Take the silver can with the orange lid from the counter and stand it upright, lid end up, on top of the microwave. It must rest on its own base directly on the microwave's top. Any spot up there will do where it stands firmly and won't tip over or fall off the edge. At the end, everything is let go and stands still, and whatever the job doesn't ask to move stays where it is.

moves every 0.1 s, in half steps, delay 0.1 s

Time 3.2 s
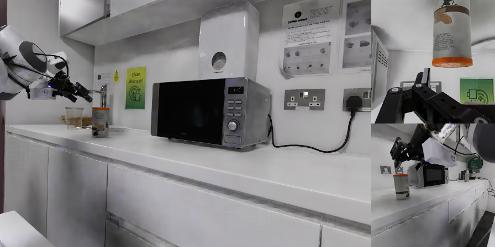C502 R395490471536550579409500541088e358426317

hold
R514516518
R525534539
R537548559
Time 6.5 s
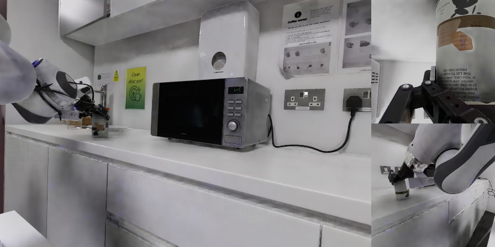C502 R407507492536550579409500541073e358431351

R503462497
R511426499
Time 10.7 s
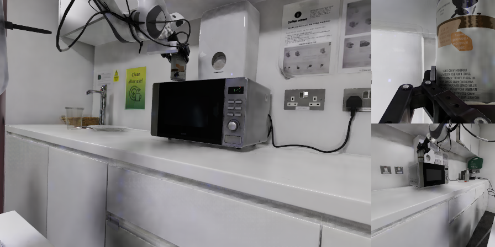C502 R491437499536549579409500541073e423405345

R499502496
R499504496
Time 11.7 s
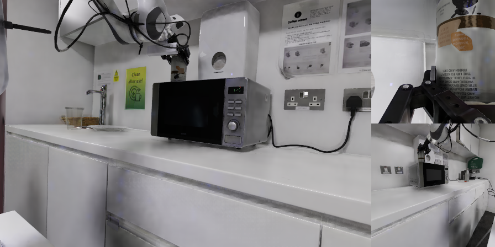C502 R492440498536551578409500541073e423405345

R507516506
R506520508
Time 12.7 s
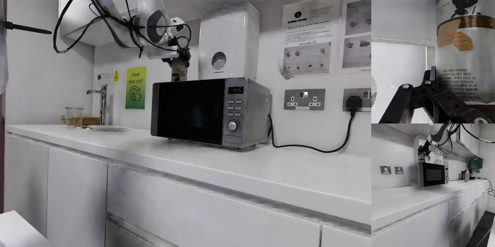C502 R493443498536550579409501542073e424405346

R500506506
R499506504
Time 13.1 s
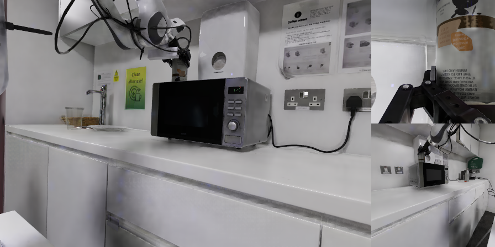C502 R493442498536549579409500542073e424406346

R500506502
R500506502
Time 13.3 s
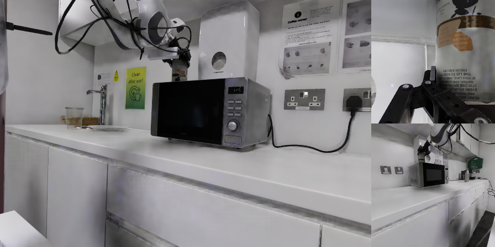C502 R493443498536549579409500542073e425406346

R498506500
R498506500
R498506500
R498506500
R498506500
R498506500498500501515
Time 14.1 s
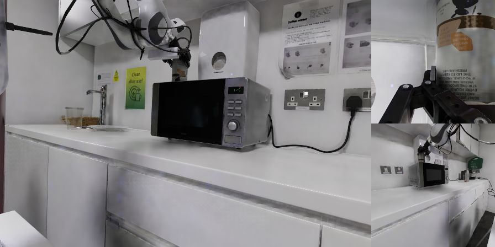C502 R493443499536550579409500542075e425406346

R499496498500500500510
R497476479
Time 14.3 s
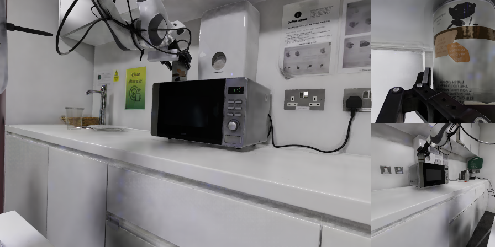C502 R492446499535552578409499541087e425406347

R491462463
R478450434503500495500
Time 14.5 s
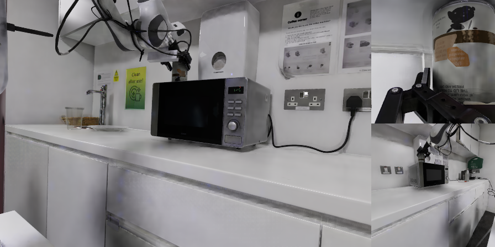C502 R492446499534552578409498541088e425406347

R462440406502502492500
R453434385500502492500
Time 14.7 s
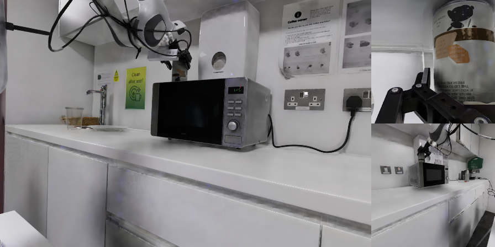C502 R491445497532552579408496540088e423405345

R451430370499504489500
R459438376501504490500
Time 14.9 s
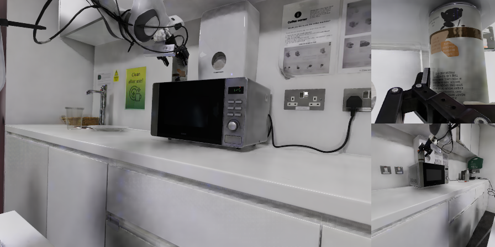C502 R488442492532552579408496539088e416404341

R469446387501506490500
R483464415500506492500
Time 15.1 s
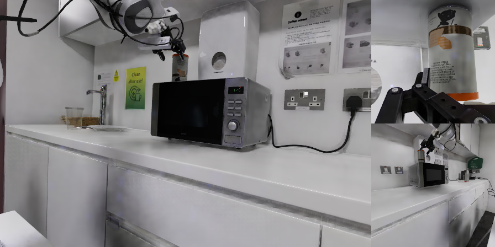C502 R484438485532552579408497539088e409403336

R495476439502504492500
R503482457501504494500
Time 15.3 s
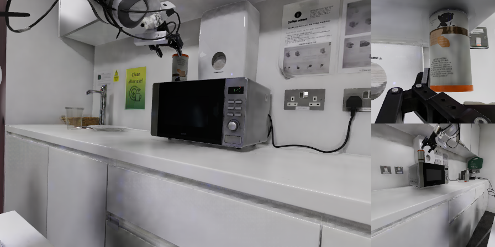C502 R482436481533552579408498540088e405403332

R508484469501504494500
R509482473501504494500
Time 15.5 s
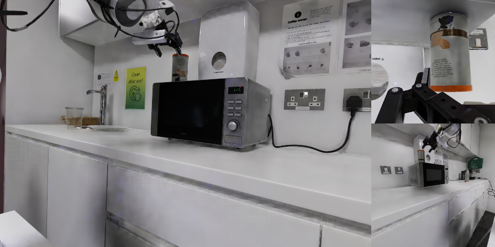C502 R482436479533552579408498540088e404403331

R508480475504504493500
R506480477504502493500
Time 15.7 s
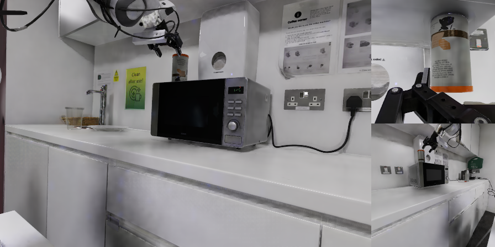C502 R482436479534552579408498540088e404403331

R505484481503502495500
R505490489
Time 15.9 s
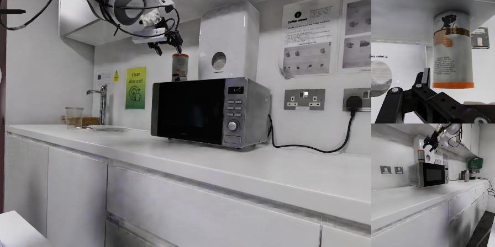C502 R482435477534551579409499540088e402403330

R503496497
R503500503
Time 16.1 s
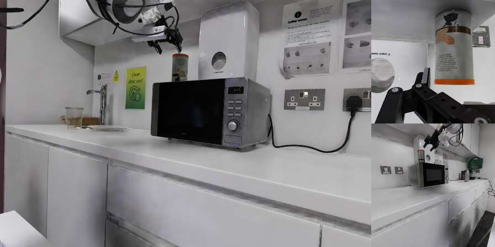C502 R482434476535551579409500541088e401404329

R505502505
R502502507
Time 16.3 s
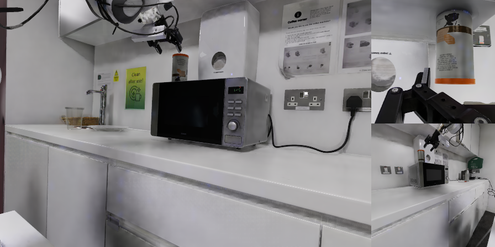C502 R482434475536550579409500541088e401404328

R502502507
R502500507
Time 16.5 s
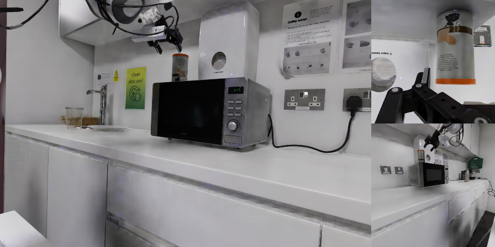C502 R483434475536550579409500541088e401404328

R500502506
R500502506
R500500506
R500500506
R499498506
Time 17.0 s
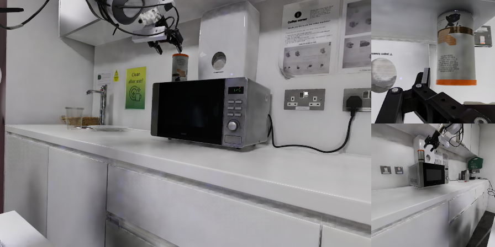C502 R483434475536550579409500541088e401403329

R499496506
R499496504
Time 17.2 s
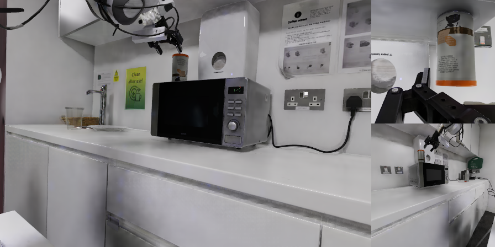C502 R483435476536550579409500541088e401403329

R499496504
R501496502
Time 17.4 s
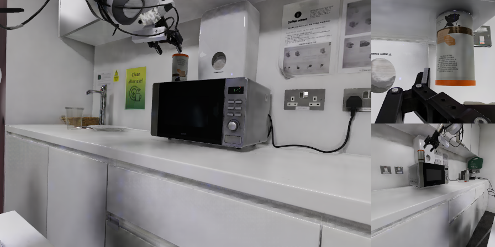C502 R483434476536550579409500541088e401403329

hold
hold
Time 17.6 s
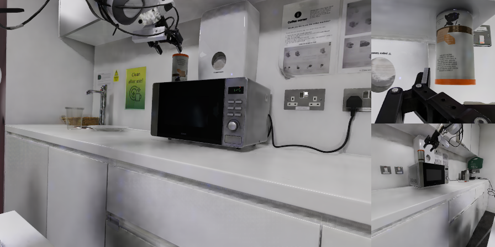C502 R483434476536550579409500541088e402403329

hold
hold
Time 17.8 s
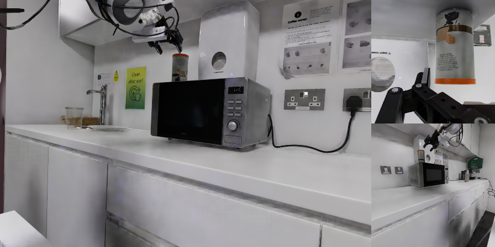C502 R483434476536550579409500541088e402403329

hold
hold
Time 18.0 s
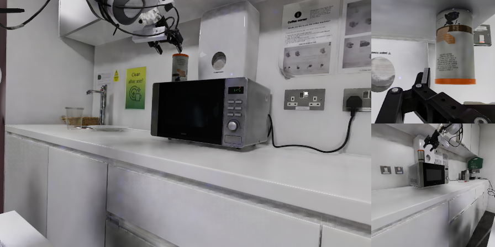C502 R483434476536550579409500541088e402403329

hold
hold
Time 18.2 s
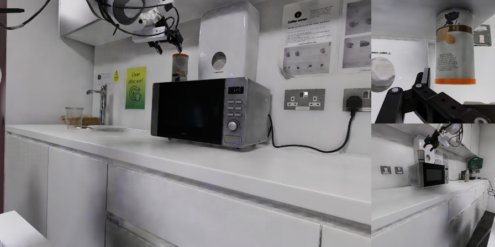C502 R483434476536550579409500541088e402403329

hold
hold
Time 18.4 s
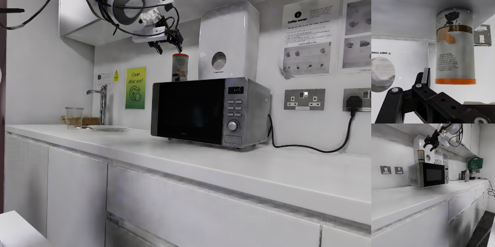C502 R483434476536550579409500541088e402403329

hold
hold
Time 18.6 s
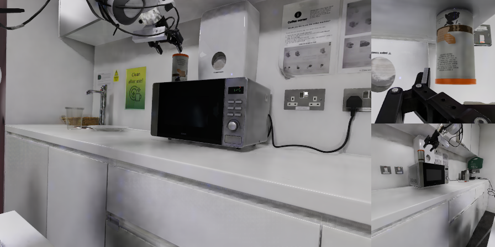C502 R483434476536550579409500541088e402403329

hold
hold
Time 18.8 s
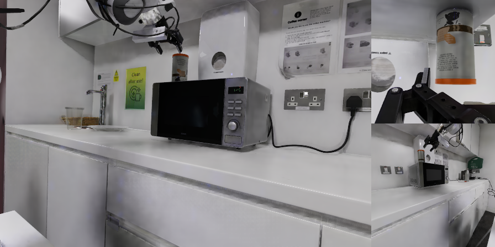C502 R483434476536550579409500541088e402403329

done
